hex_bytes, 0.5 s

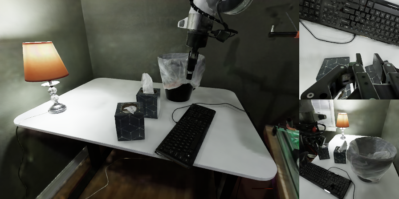R 162 175 585, -7 100 4, -29 1 -96, 25. Camera 431, 0 44 90, 100 1 0

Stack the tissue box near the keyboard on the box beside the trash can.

5458CC9067F88366CDB5A
